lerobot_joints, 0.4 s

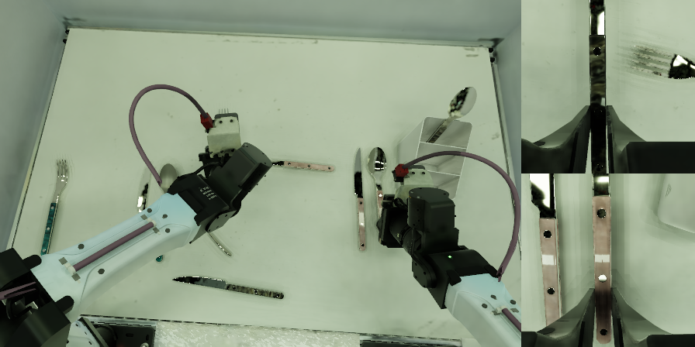R joints 10 77 30 -10 2 7, 273 -260 26, 54 5 -84, 6 -100 -3, 12. L joints -42 106 67 -22 -32 -43, 355 81 63, 65 11 -75, 16 -99 0, 12. Camera 157 -4 749, 28 2 -96, 6 -100 -1
{"right_j1.pos": 9.9, "right_j2.pos": 77.0, "right_j3.pos": 29.8, "right_j4.pos": -9.9, "right_j5.pos": 2.1, "right_j6.pos": 6.8, "right_grip.pos": 14, "left_j1.pos": -42.1, "left_j2.pos": 105.9, "left_j3.pos": 67.0, "left_j4.pos": -22.1, "left_j5.pos": -31.8, "left_j6.pos": -42.6, "left_grip.pos": 14}

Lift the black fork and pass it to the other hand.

{"right_j1.pos": 10.0, "right_j2.pos": 76.9, "right_j3.pos": 27.7, "right_j4.pos": -7.2, "right_j5.pos": 5.0, "right_j6.pos": 7.9, "right_grip.pos": 0, "left_j1.pos": -42.1, "left_j2.pos": 105.9, "left_j3.pos": 67.0, "left_j4.pos": -22.1, "left_j5.pos": -31.8, "left_j6.pos": -42.6, "left_grip.pos": 0}
